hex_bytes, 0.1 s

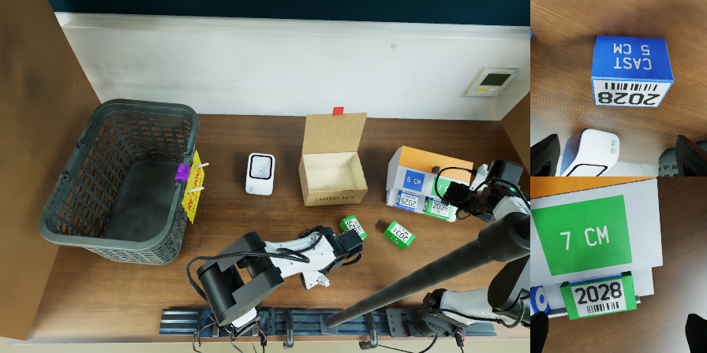R 610 801 433, 21 87 45, 90 0 -43, 89. L 107 849 307, -28 84 46, -85 0 -52, 75. Camera 940, 3 84 54, 100 -4 0

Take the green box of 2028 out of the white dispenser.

7D27D88498227CE7AE0488008008008008008003DB
